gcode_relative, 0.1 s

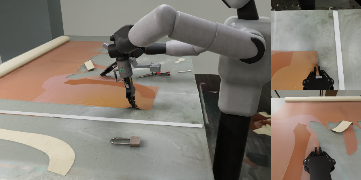R 747 -209 22, 78 9 -62, 12 -99 1, 10. L 430 129 22, -20 -3 -98, -16 99 0, 10. Camera 81 1099 522, 31 -87 -39, -94 -33 -1

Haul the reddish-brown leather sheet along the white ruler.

T1 G91 G1 X-4.7 Y0.9 Z0.8 A-0.1 B0.1 C0.0 S0.0
T2 G91 G1 X-4.9 Y2.7 Z-0.3 A0.6 B0.1 C-0.3 S0.0
